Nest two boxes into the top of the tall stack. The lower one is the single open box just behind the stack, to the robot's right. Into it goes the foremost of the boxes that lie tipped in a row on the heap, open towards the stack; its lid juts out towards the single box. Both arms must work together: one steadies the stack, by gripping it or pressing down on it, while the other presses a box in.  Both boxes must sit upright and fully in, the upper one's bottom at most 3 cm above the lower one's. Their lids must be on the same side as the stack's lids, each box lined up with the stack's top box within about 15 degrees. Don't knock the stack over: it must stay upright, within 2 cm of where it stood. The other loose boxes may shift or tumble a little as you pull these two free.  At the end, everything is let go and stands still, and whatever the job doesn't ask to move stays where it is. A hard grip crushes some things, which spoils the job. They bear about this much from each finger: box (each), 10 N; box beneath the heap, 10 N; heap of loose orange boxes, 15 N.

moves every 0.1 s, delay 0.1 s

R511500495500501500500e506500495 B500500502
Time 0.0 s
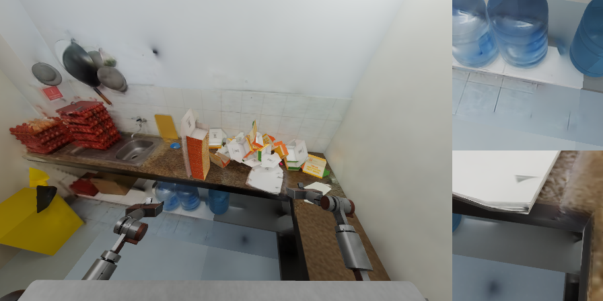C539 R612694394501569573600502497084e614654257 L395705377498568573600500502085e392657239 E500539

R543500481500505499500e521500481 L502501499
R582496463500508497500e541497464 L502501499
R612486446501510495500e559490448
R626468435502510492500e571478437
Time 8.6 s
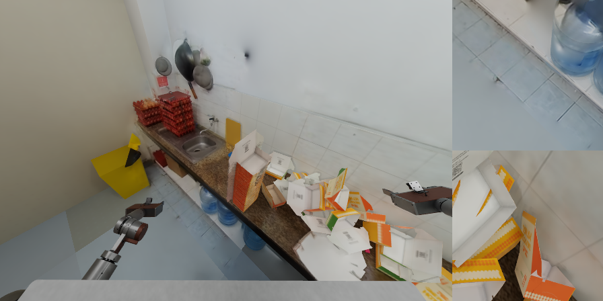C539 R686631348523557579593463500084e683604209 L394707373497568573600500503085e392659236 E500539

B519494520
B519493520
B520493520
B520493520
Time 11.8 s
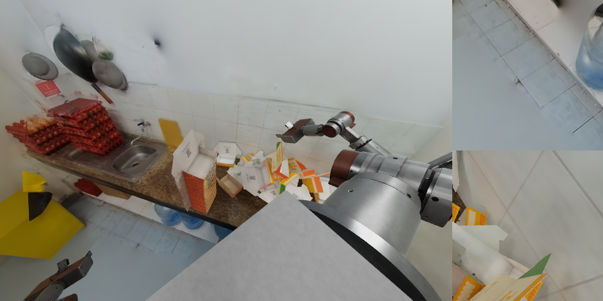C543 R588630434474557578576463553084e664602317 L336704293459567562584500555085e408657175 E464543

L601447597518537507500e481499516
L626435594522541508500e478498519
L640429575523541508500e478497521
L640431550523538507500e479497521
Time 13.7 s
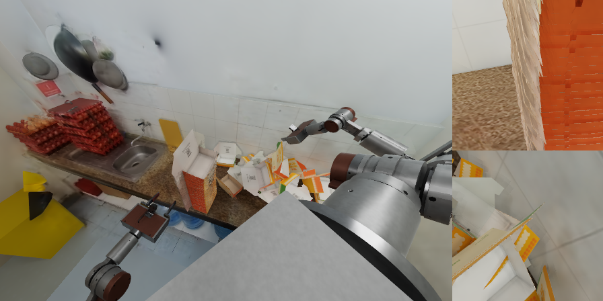C543 R600639434482572567575466556084e668585323 L432658340536517592591516462085e394655189 E464543

R538516510485503490500e497435534
R534512514485504490500e487433542
R526508518485504490500e476435549
R514509521486504490500e463442555
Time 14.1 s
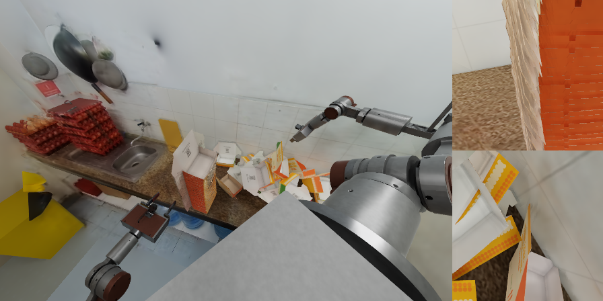C543 R616645440495586550574469559084e665560338 L432658340536517592591516462085e394655189 E464543

R500507527487504491500e451450560
R483511529488503493500e438462562
R465518529490502494500e429476562
R449526527491500495500e421492559
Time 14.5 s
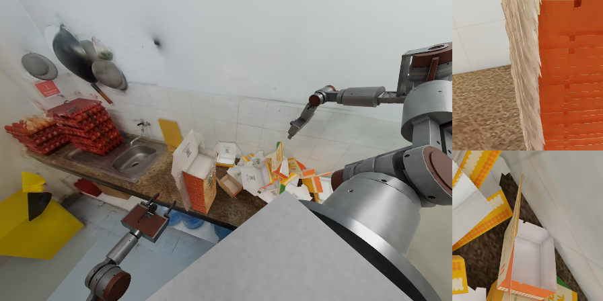C543 R614648451508594534575472560084e644541362 L432658340536517592591516462085e394655189 E464543

R433536522491499497500e415508554
R421547514491499500500e413522546
R411556503491499502500e413535536
R406562492492498503500e417544526
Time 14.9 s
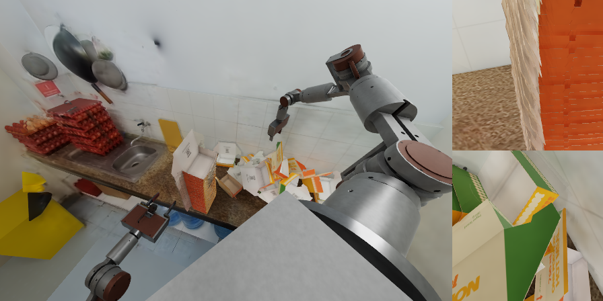C543 R586664460510597522574478563084e611545383 L432658340536517592591516462085e394655189 E464543

R405566481492498504500e422550515
R408567471492498505500e429553506
R414564463492498506500e438553498
R423557459492499506500e448549492
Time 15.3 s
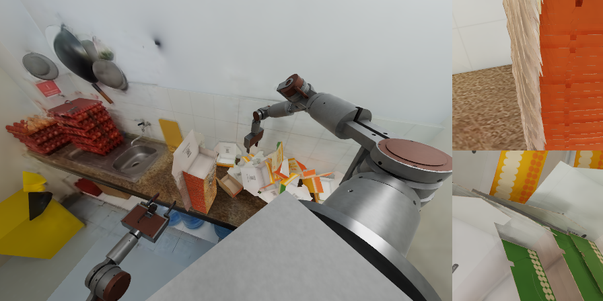C543 R547690453503599511574491567084e580564390 L432658340536517592591516462085e394655189 E464543

R434549459493499506500e457543489
R447539463494499505500e467535488
R462528472496500503500e477526490
R478516483498500502500e487515494
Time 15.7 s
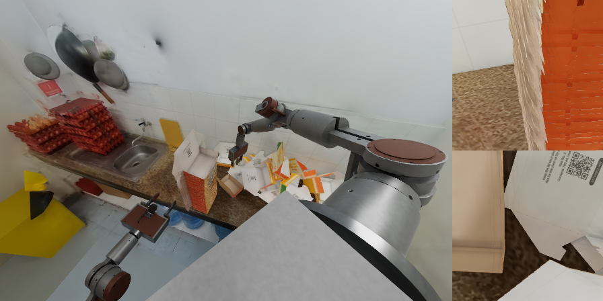C543 R521708438494600502573503568084e563580386 L432658340536517592591516462085e394655189 E464543

R492506493e496505498
hold
hold
hold
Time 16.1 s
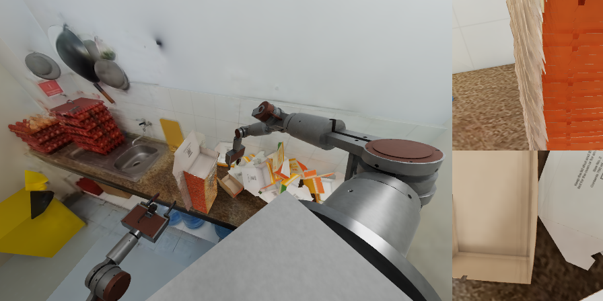C543 R517711435493600500573505568084e560584385 L432658340536517592591516462085e394655189 E464543

hold
R500506500500500500460 L502500504501500500472
R500512501500500500460 L503501507501500500472
R500515499500500500460 L503501508500500500488
R500515498500501500469 L503501508
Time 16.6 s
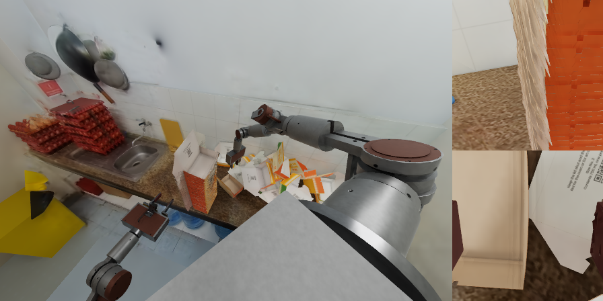C543 R518714436493600501573504568043e560587383 L432658341535516592591516462060e394655190 E464543

R500515499500501500481 L503501508
R500515500499500500493 L504501509
R500510499 L502500506
R499510498 L502500505
